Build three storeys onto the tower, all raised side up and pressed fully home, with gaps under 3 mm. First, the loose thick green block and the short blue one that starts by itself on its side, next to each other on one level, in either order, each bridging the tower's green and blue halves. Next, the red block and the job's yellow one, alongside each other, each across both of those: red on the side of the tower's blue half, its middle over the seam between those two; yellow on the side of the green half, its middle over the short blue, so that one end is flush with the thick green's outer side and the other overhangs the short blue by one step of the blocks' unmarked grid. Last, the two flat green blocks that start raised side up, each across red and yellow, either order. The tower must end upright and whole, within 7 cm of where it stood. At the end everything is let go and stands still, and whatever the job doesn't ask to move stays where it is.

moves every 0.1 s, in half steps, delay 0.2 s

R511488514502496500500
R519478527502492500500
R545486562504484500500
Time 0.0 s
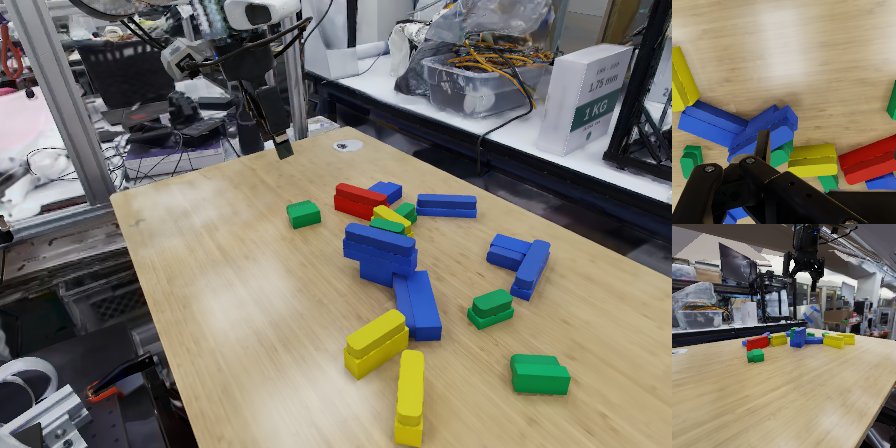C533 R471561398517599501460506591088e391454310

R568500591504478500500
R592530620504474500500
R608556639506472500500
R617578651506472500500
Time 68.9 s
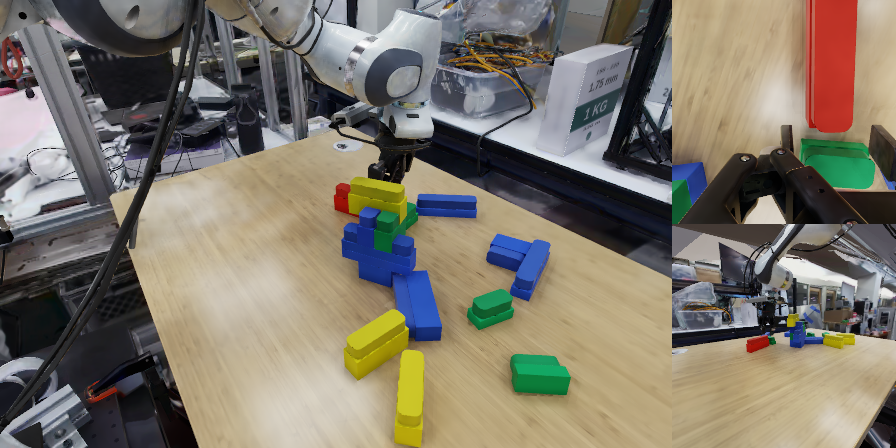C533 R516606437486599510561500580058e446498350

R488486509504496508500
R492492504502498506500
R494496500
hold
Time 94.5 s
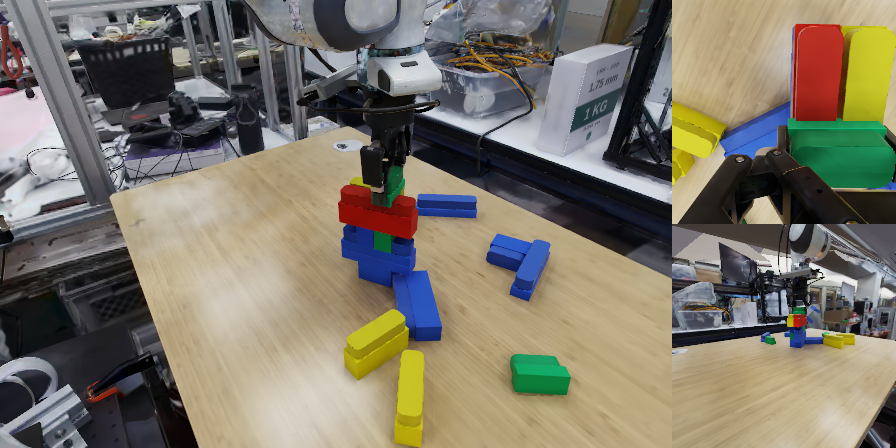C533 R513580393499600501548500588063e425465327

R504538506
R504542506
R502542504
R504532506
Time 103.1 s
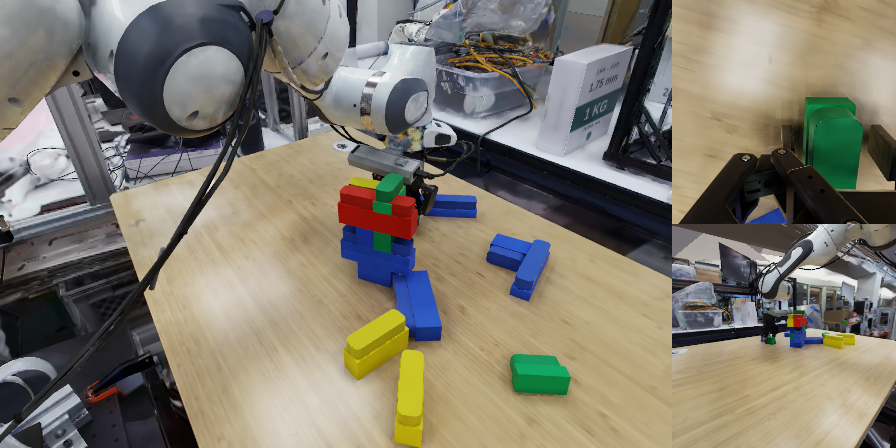C533 R524620433497600500425498566057e455510347

R510502500
R508502500
R504502498
hold
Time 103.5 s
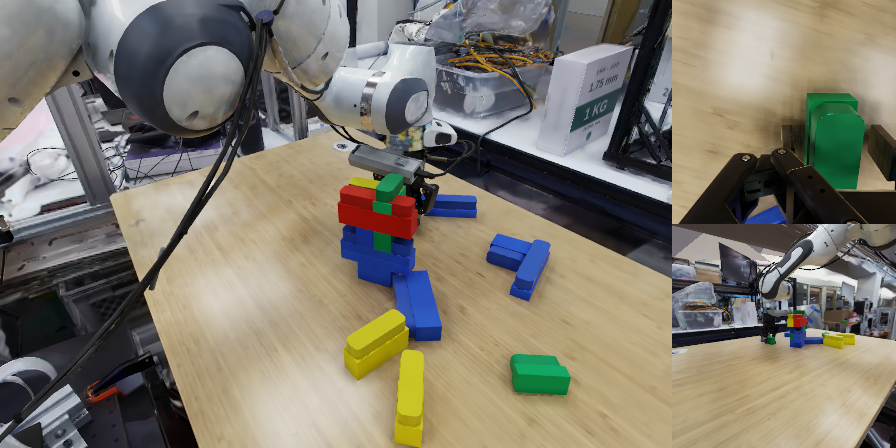C533 R525620434498600500424498565057e455510347

hold
hold
hold
hold
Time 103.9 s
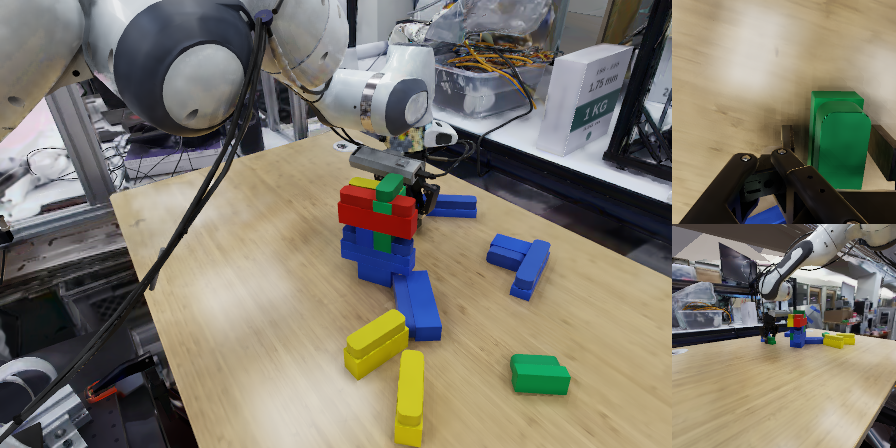C533 R526620434499600500424500565057e455510347

hold
hold
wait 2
R500496500500500500460
R500496500500500500460
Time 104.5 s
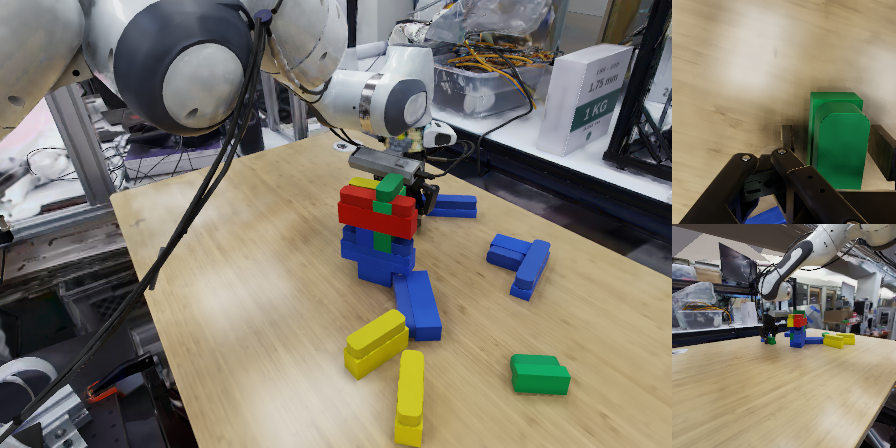C533 R525621434499600500424500565057e455510348

R500496500500500500463
R500496500500500500473
R500496500500500500482
R500496498500500500487
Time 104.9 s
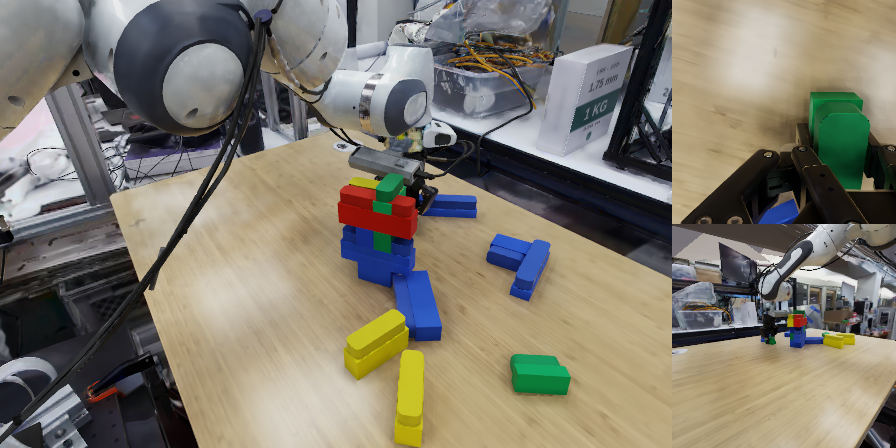C533 R525620434499600500424500566031e455510347

R498478498500500500487
R498458498500500500487
R486438511498494502490
R473424523498490502490
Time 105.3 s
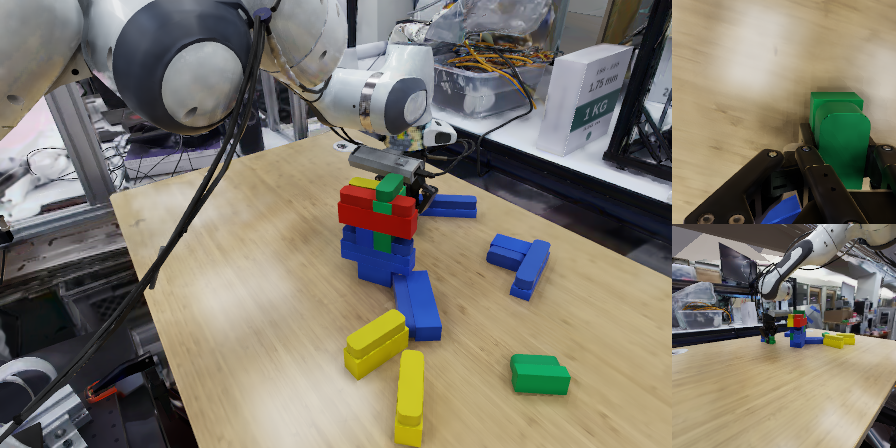C533 R526619434500600500424500565031e454509347

R454462540498482504490
R440506553496478506490
R446542542496478506490
R461560532496480506490
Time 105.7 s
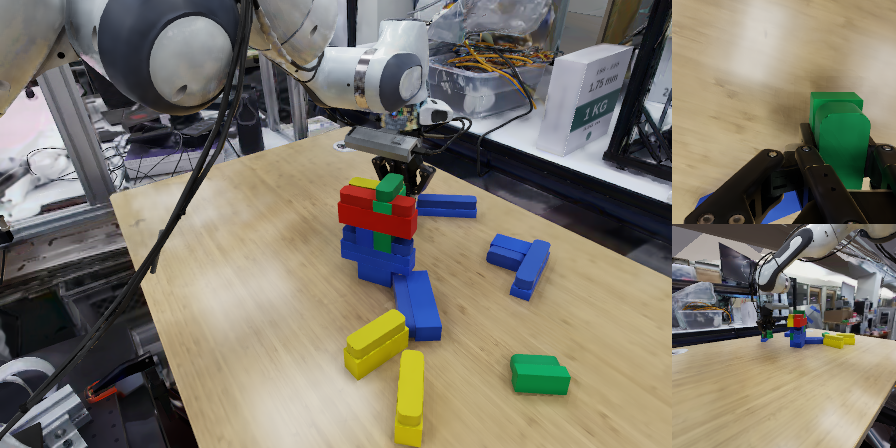C533 R523610439502600501422501562031e452506348

R483554517498486506490
R500544508500490504490
R510530508502492504490
R514522509502494502490
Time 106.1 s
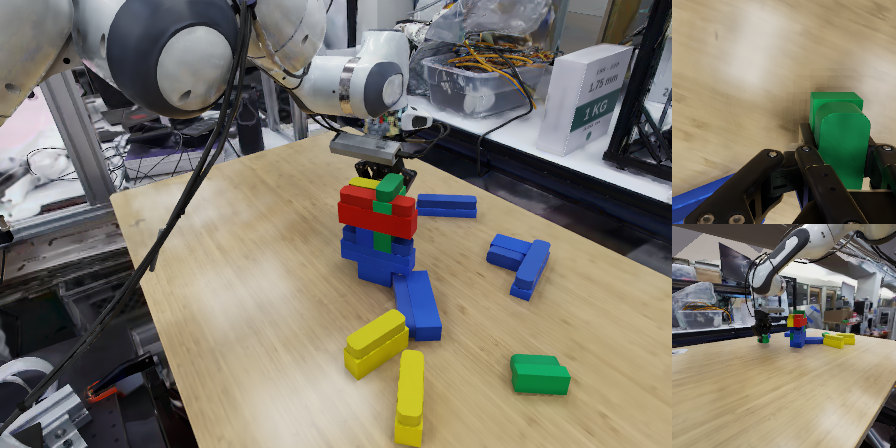C533 R516617442499600498419501558031e451508351

R515518511502494502490
R515518511502494502490
R512518509502494502490
R512516509502494502490
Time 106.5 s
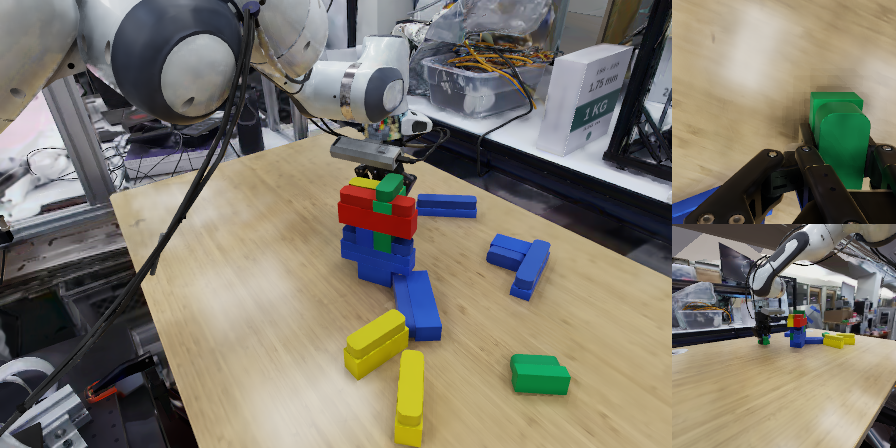C533 R516618442499600498418500558031e451509351

R512516509502494502490
R512514509502494502490
R512514509502494502490
R510512510
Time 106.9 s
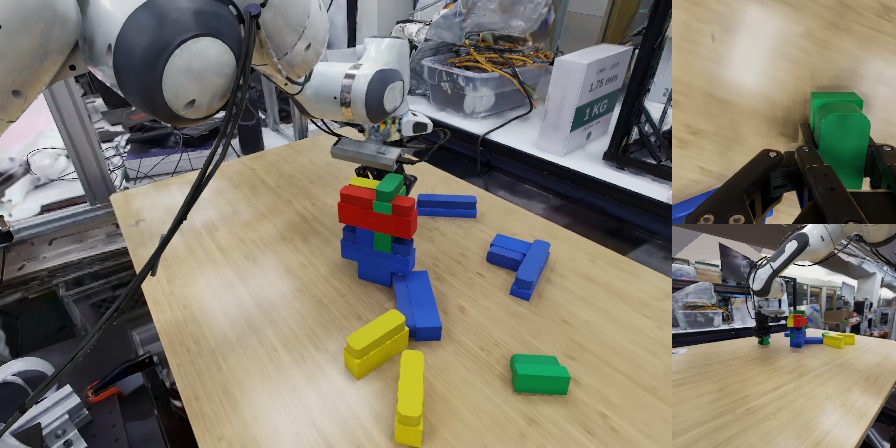C533 R516619442499600498418500557031e452510351

R506508510
R502502508
R498496506
R494498502
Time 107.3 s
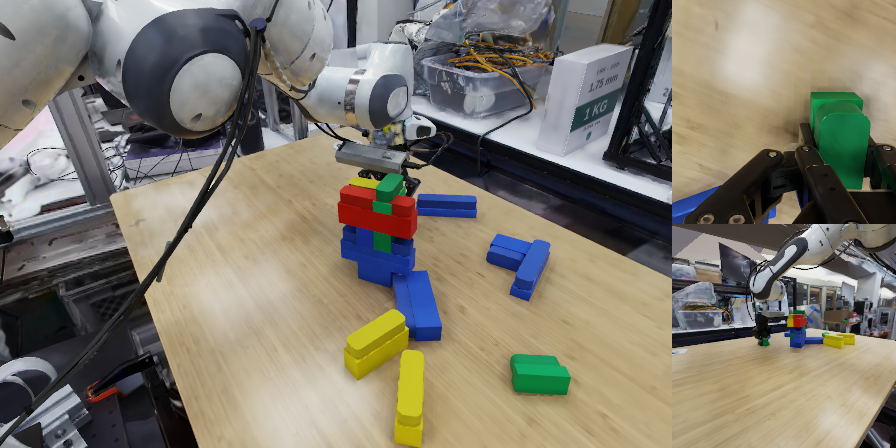C533 R518621443499600499417500556031e452513352

R494498500
R494498498
R494498498
R496498498
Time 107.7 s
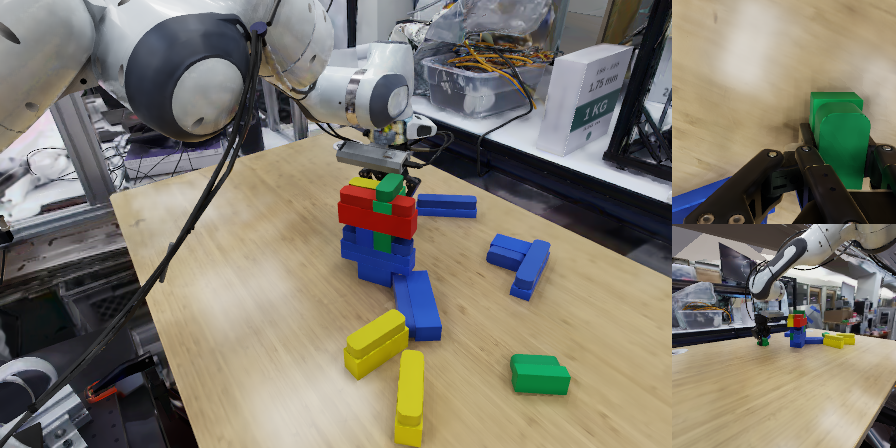C533 R518621443499600499417500556031e452513352

R498498498
hold
hold
hold
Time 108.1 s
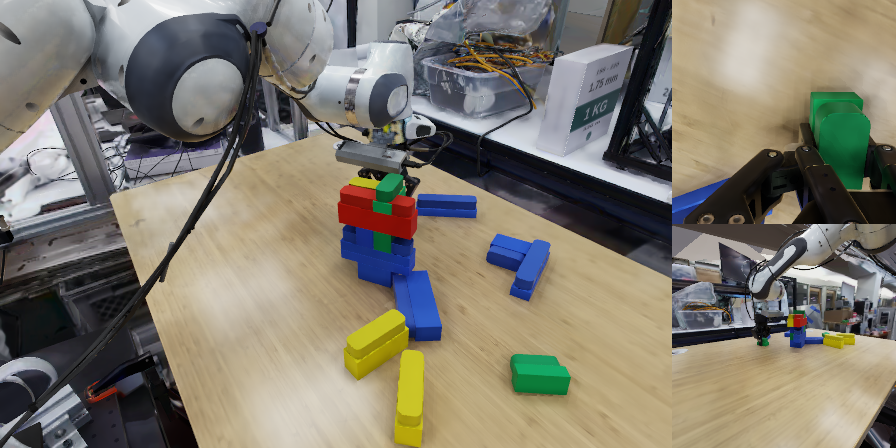C533 R518620443499600499417499555031e452513352

R500498498500500500540
R500498498500500500540
R500496498500500500540
R500496498500500500540
R500486498500512500538
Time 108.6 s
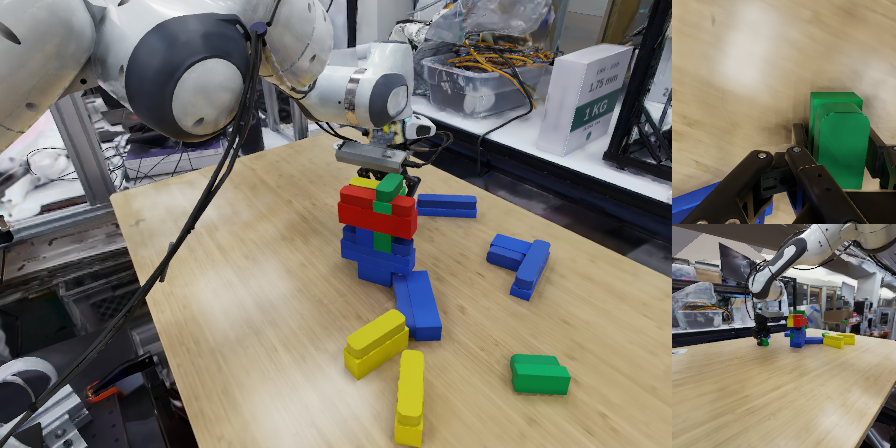C533 R518620443499600499417499555051e452513352

R500476498500522500529
R498468498500546500519
R496462496500564500510
R496460494498580500500
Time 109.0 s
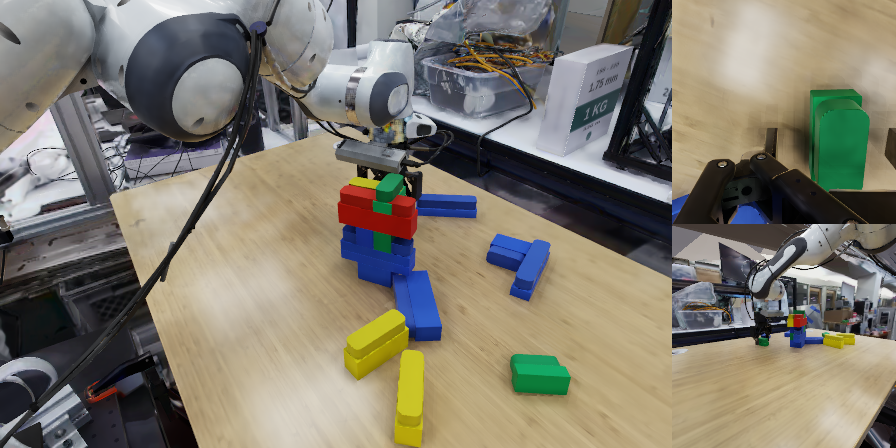C533 R518619444498600499421499562087e452513352

R498464490498592498500
R497470488496598498500
R493476488494602498500
R493480488494602498500
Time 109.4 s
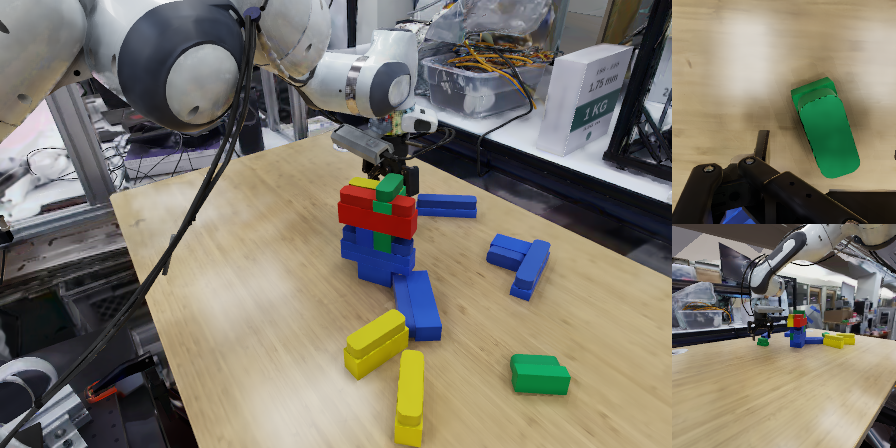C533 R518615445497600502452497588088e451511353

R493484486494602498500
R493484486494604496500
R495486484496604496500
R495488484496596498500
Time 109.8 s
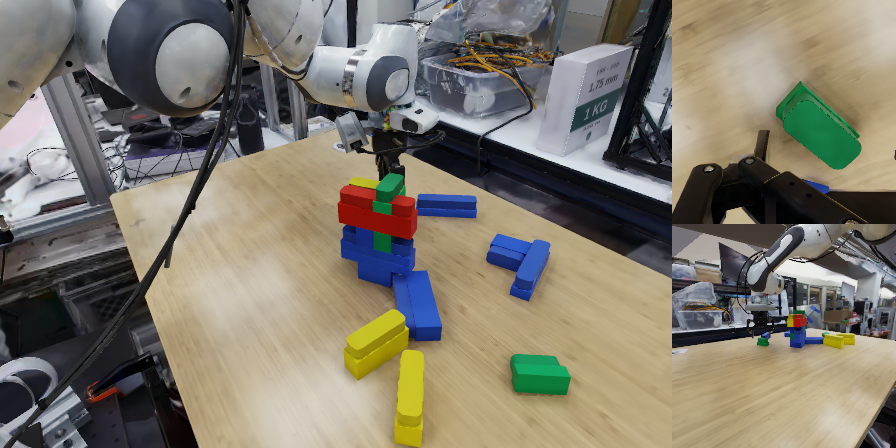C533 R518613445497600502500498600088e449509354

R495490486496588498500
R495492486498570498500
R495496486498556496500
R495496488498538496500
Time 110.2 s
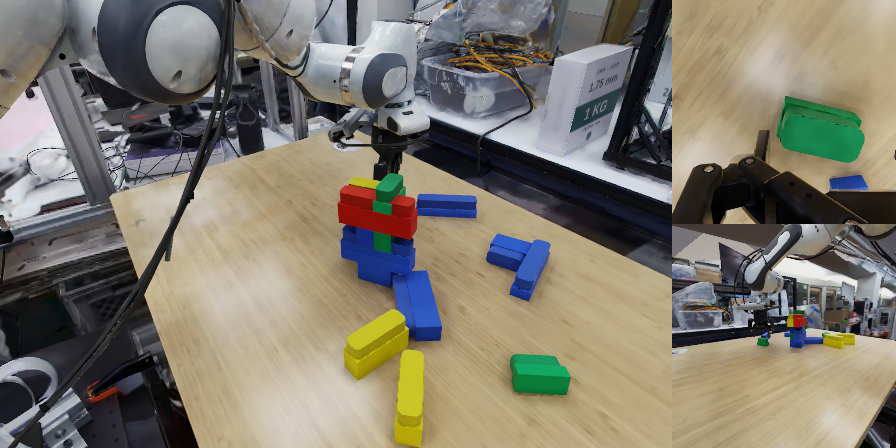C533 R518612444497600501544500590088e447508356

R497494488498524496500
R498494490500514496500
R498494490500510496500
R498494490500508496500
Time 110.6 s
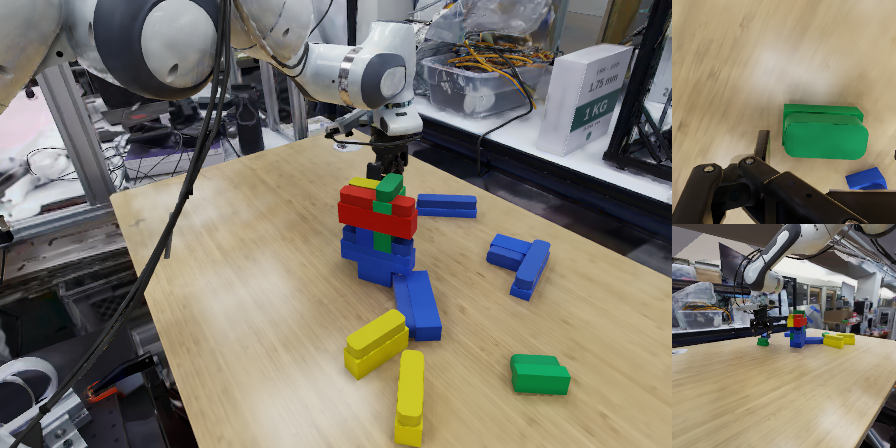C533 R518613444498600500553501585088e446508356

R498494492500508496500
R498494494500506498500
R496496494
R498500496
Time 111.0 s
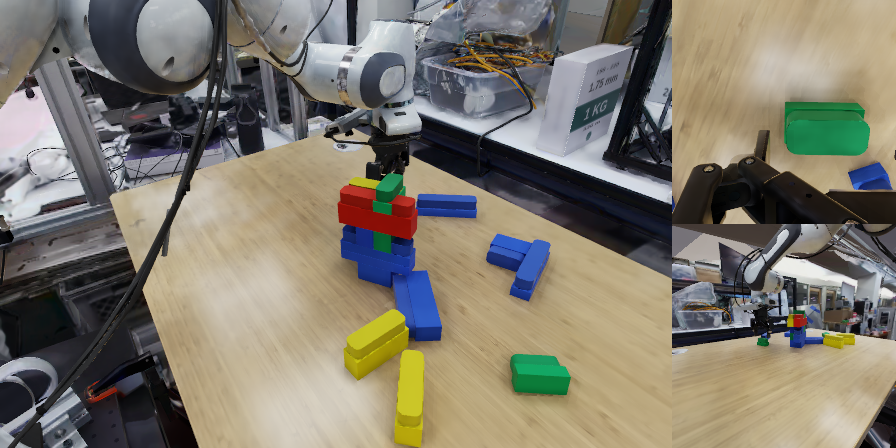C533 R518612443499600500555500583088e446507356

hold
hold
R500504502
R500502504
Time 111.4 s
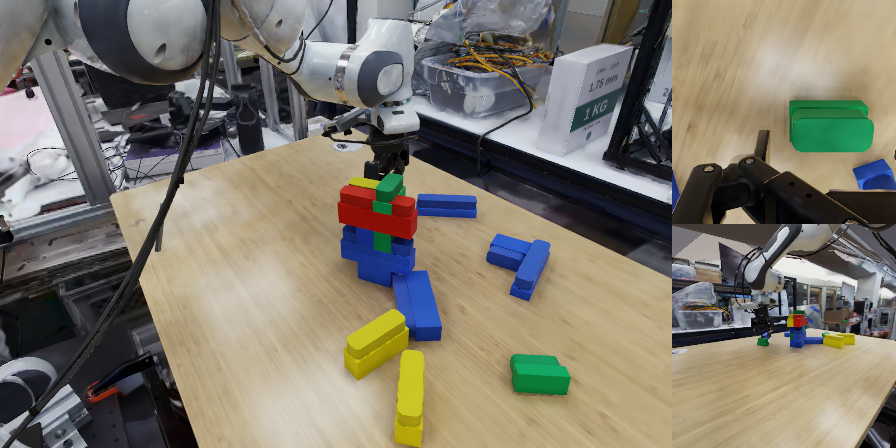C533 R517612442499600500556500583088e445505356

R500500504
R500500504
R502500504
R502500504
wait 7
R500504502
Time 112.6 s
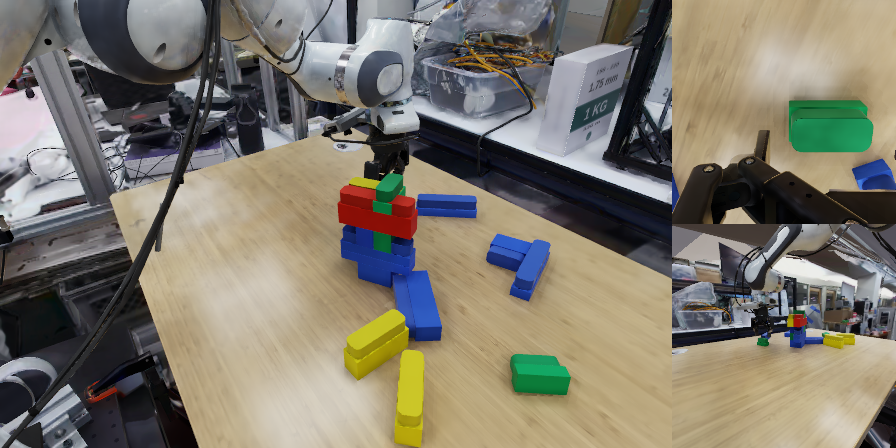C533 R518611443499600500556500583088e445506356

R498504500
R502514504
R504524508500498500500
R506536510
R506544510
R504544506
R504542504
R504532502
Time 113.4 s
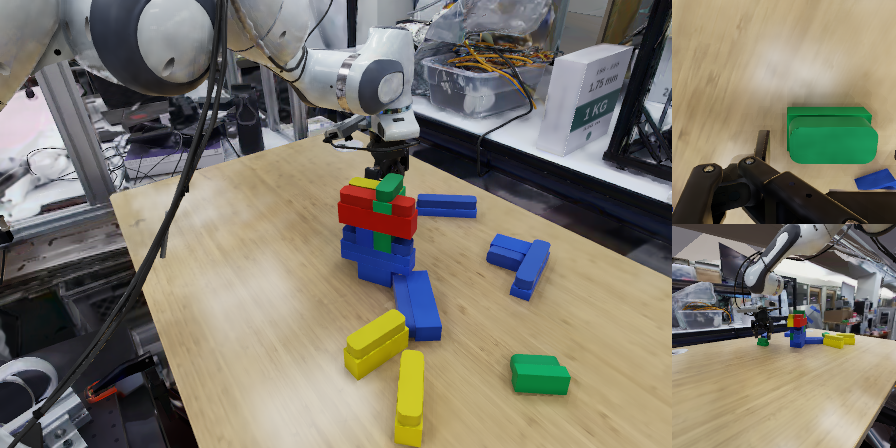C533 R517617443498600500556501583088e446509357

R504522500
R506512502
R506506502
R506502502
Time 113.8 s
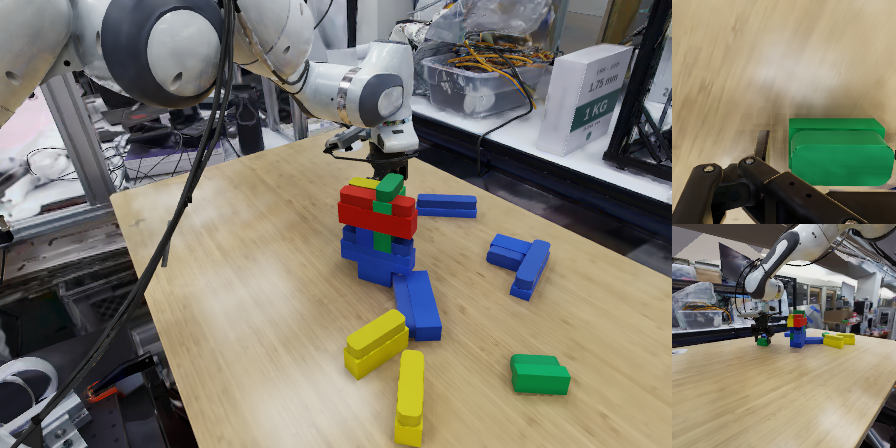C533 R517621443498600500556501583088e446511358

R506502502
R506502500
R504502500
R504502498
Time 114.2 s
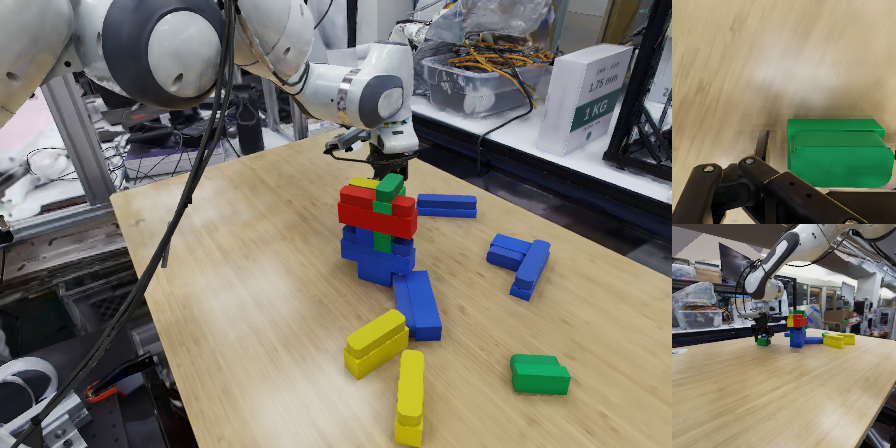C533 R517621444498600501556500583088e446511358

R502502496
R502502496
R502500496
R502500496
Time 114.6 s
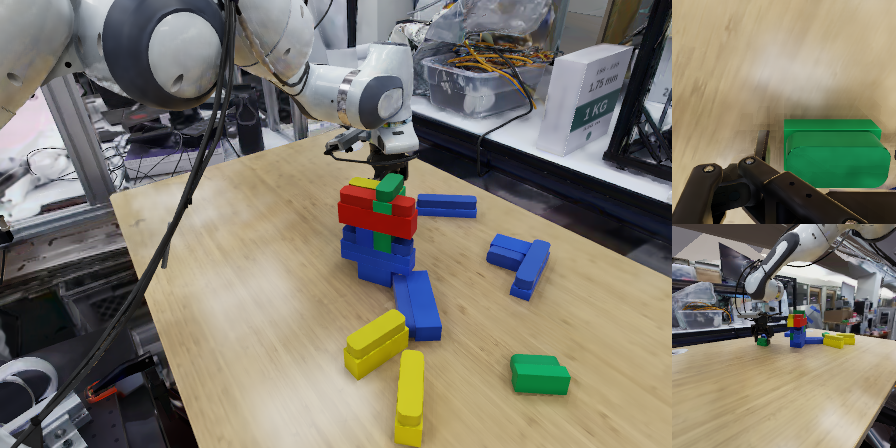C533 R518621444499600501556500583088e446511358

R502500496
hold
hold
hold
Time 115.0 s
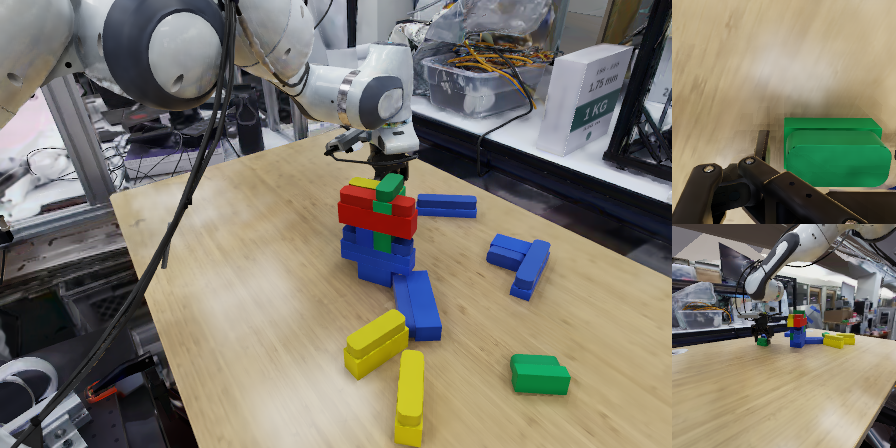C533 R518621444499600501555500583088e446511358

hold
hold
R498498500500500500461
R498498500500500500461
R498498498500500500464
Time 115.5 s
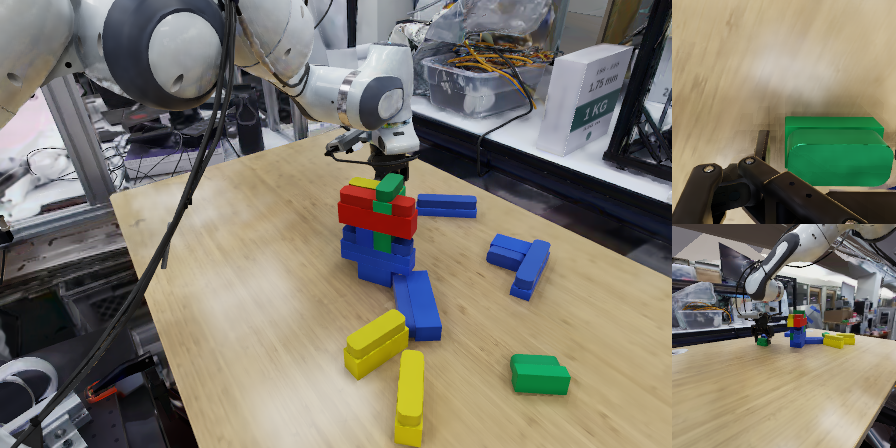C533 R518621443499600501555500583086e446511358

R498498498500500500474
R500498498500500500484
R498498498500500500487
R498476498500500500487
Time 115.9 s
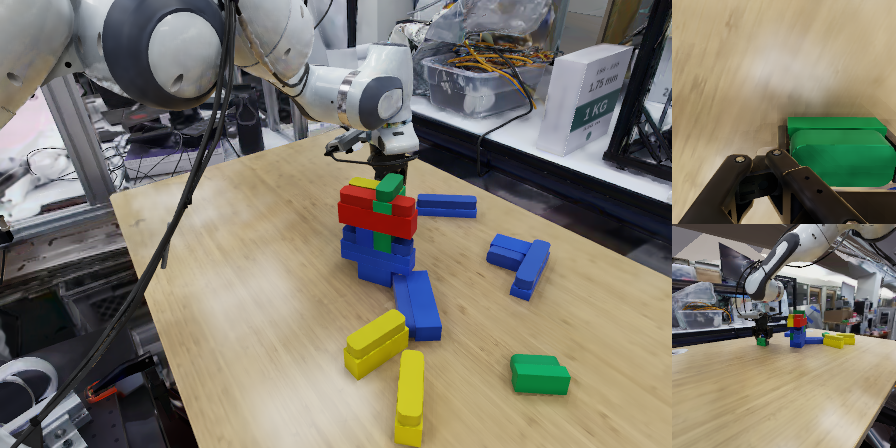C533 R518621444499600501555500583063e446511358

R500456498500500500487
R498416494
R496382490
R485350471496498502490
R478330453496498504490
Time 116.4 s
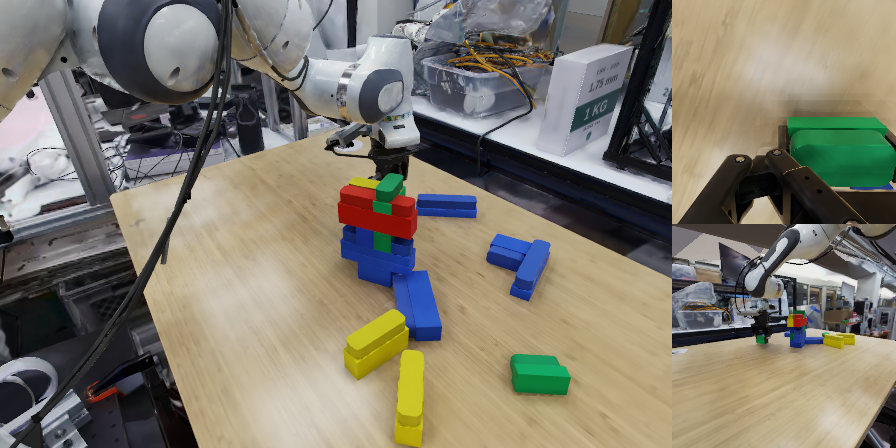C533 R519614445501600502555497583063e445507356

R467328423496496506490
R459334400496494508490
R448354372496494510490
R437372355498494510490
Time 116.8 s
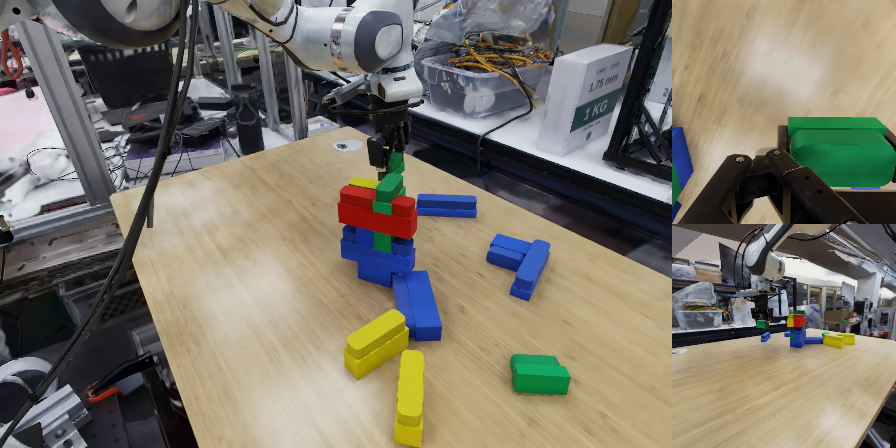C533 R519590440503600502554497584063e441493350

R427398341498492510490
R420416331500492510490
R419444342500492508490
R425466355502492506490
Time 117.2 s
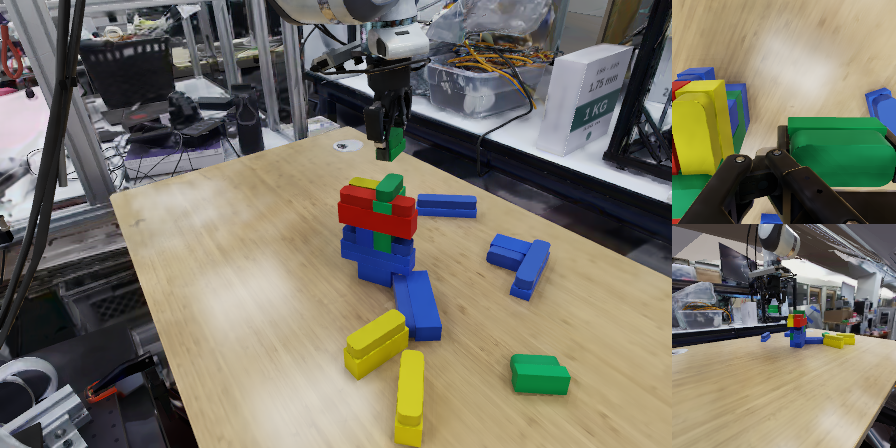C533 R515574419501600500551500586063e433475338

R437490391504492504490
R448506422506494504490
R464508460506496502490
R477502485506498502490
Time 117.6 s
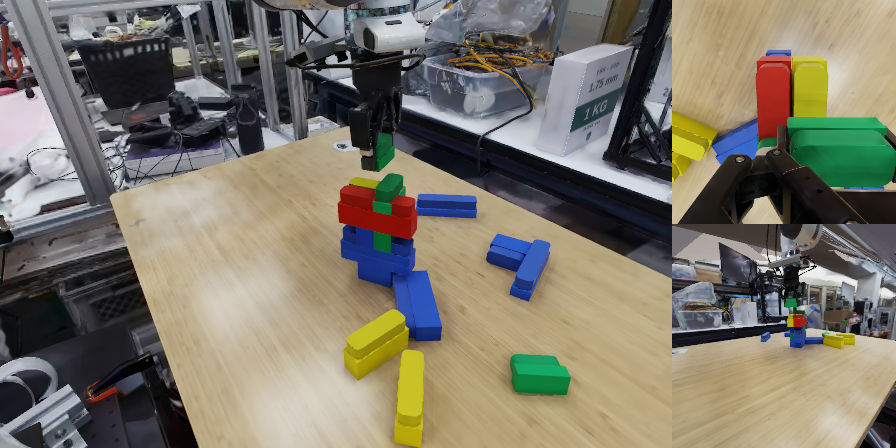C533 R508571400499600499548501588063e424465327

R486496501
R492490508
R494488510
R496488510
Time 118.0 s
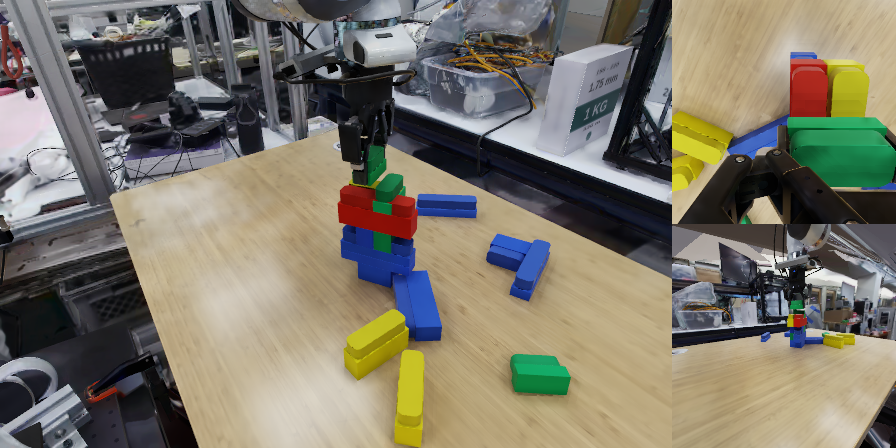C533 R505573397499600499548501588063e421463325

R496488508
R498492506
R498496504
hold
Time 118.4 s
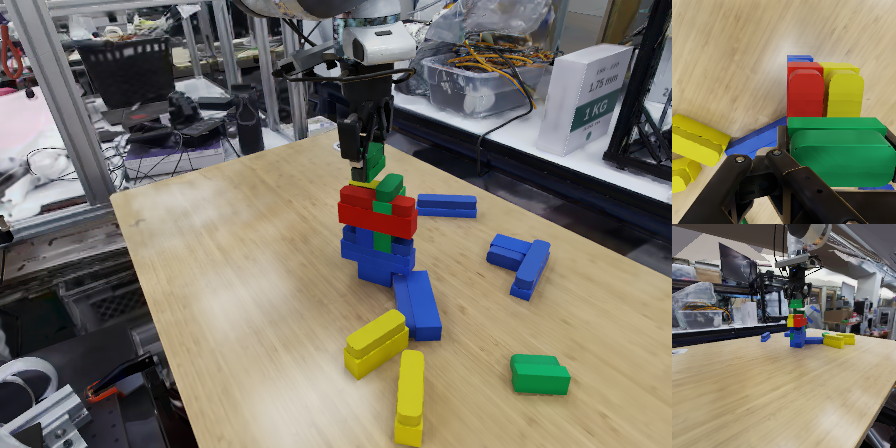C533 R505571398499600501547499588063e420462324

hold
hold
hold
R502506502
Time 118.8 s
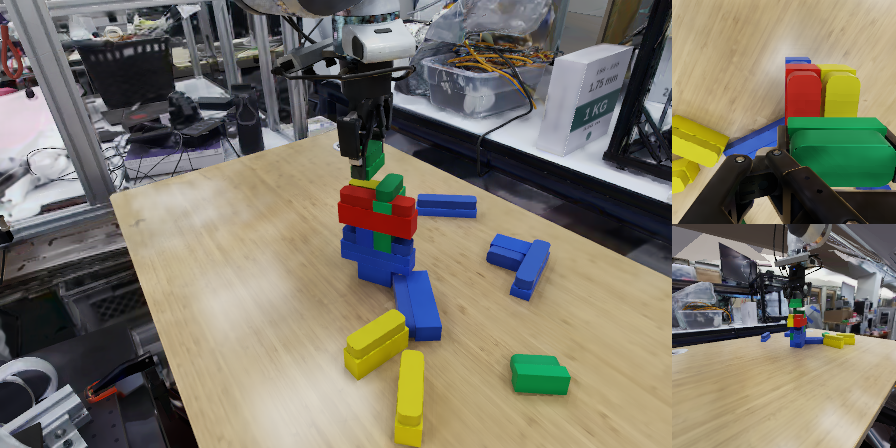C533 R505571398499600502547499588063e420462324

R506512504502498502490
R506522504
R506532504
R508540506
R506542508
R508540506
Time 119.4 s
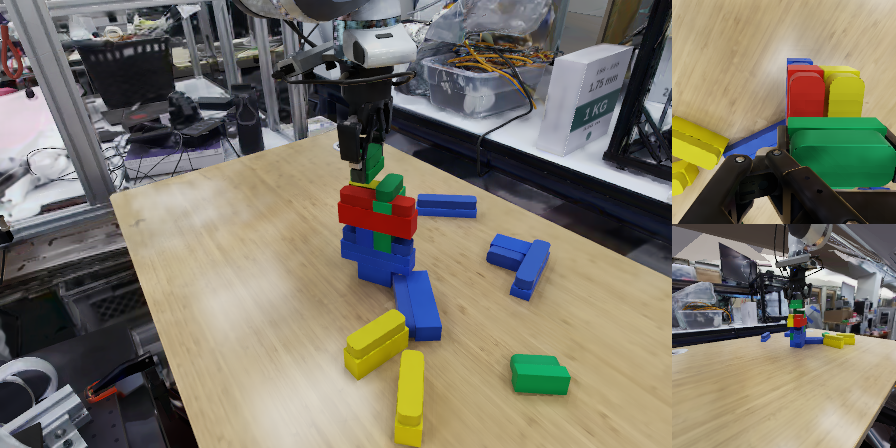C533 R505573397498600502547499588063e421463324

R508534504
R508526502
R510522502
R508516502
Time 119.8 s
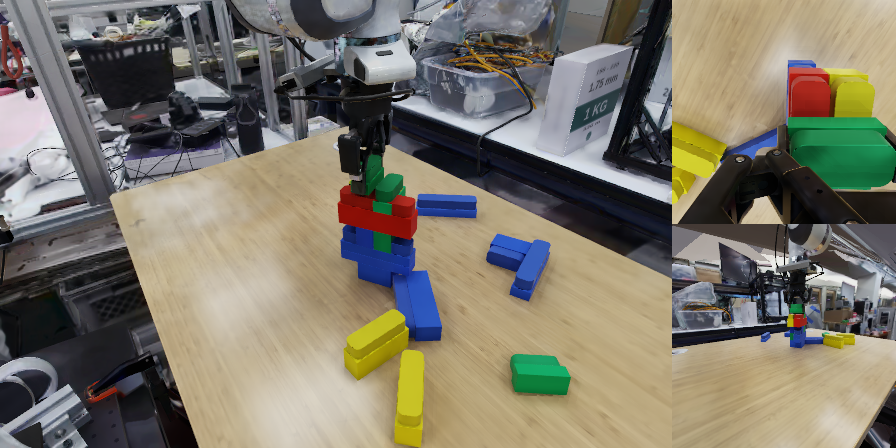C533 R505577397498600502547499588063e422463325

R508512504
R508510506
R508510506
R508512506
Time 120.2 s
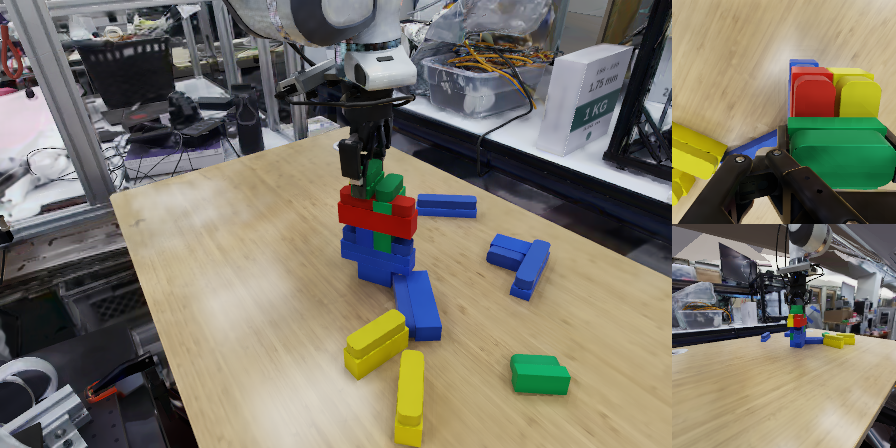C533 R505578397498600503547499588063e422464325

R510516506
R508516506
R508516504
R508518504
R510520502
R508522502
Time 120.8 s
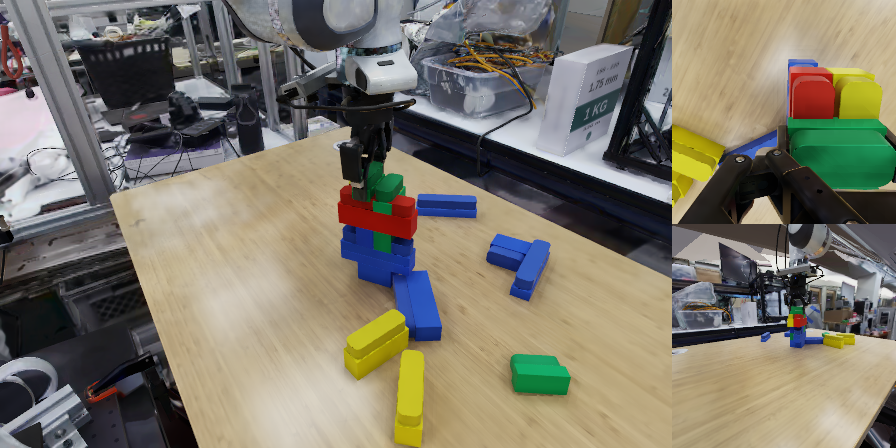C533 R505580397498600503547499588063e423464325

R506526502
R504530502
R504530504
R504528504
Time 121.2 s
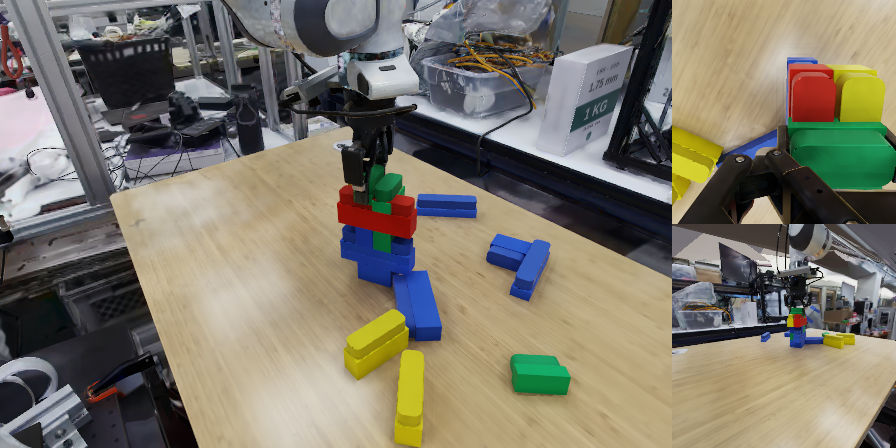C533 R506582397498600503547498588063e424464326

R504528502
R504524502
R504520502
R504518502
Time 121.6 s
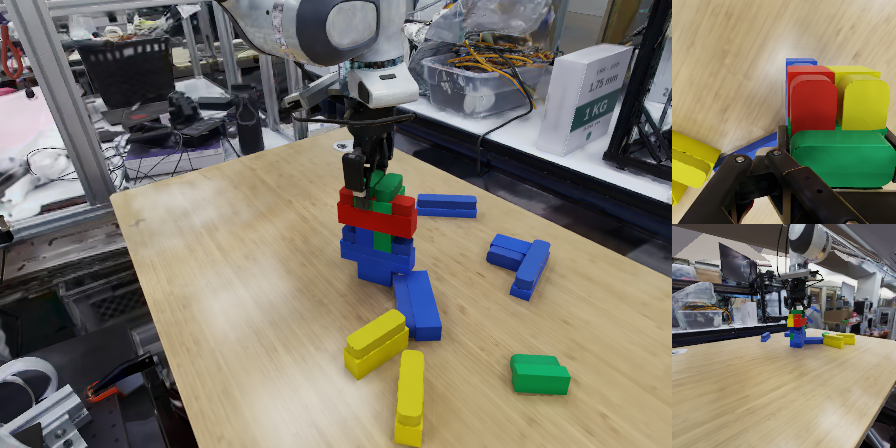C533 R506584397498600503547498588063e424465326

R504518502
R504518502
R504518502
R504518502
R504518502
R504506502
R504496502
R504476500487496473490
R506458498475492443490
R500458500478494447490
R486460501488498464490
R488464493497504482490
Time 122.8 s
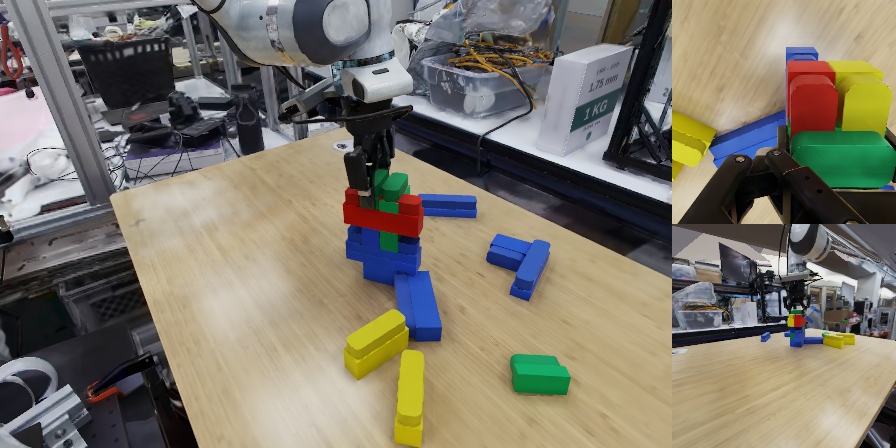C533 R508583398515599495542498591063e423464327

R503466482499506488490
R509470482500506490490
R507472486500506492490
R502474492500504494490
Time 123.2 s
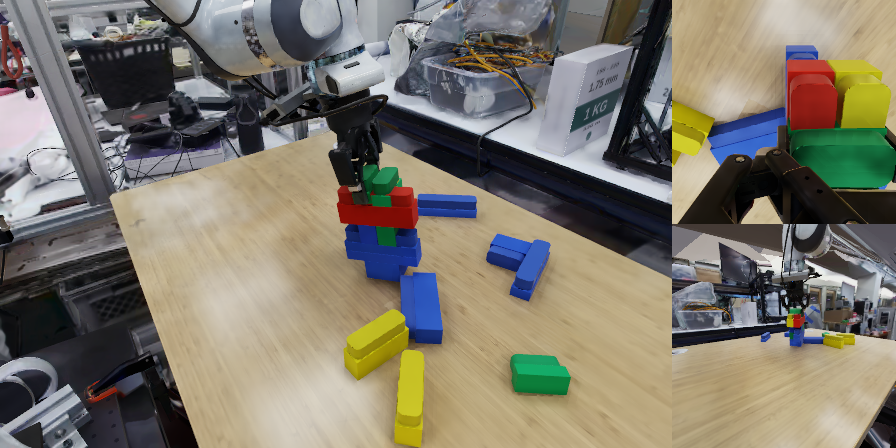C533 R506581398520598494541497591063e419463326

R496482498
R496490500
R496498500
hold
